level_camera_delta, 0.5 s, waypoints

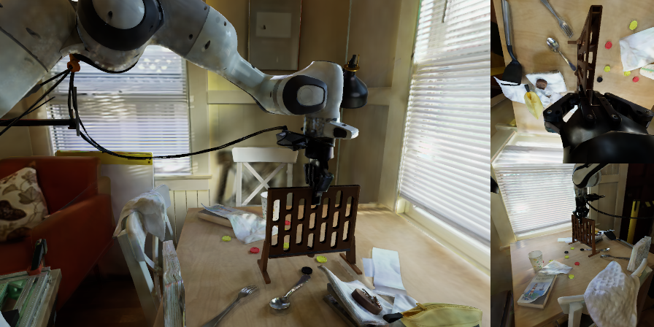R 190 266 735, -2 100 0, -19 0 98, 15. Camera 494, 0 23 97, 100 -1 0

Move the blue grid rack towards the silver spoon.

R502516496500500498485
